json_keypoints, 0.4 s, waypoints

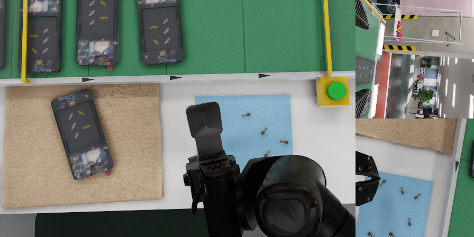R 354 -235 63, 25 4 -97, 17 -99 0, 4. L 497 362 165, 100 9 -4, 9 -99 8, 95. Camera 341 -201 840, 12 2 -99, -2 -100 -3
{"right": {"points": [323.7, -240.2, 179.2, 351.8, -223.6, 63.2, 355.8, -246.9, 63.2]}, "left": {"points": [377.2, 350.9, 169.2, 501.9, 304.6, 169.1, 491.5, 418.4, 160.4]}}

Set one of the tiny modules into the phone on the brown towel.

{"right": {"points": [325.7, -192.1, 181.2, 344.5, -165.5, 65.3, 356.3, -181.6, 65.2]}}
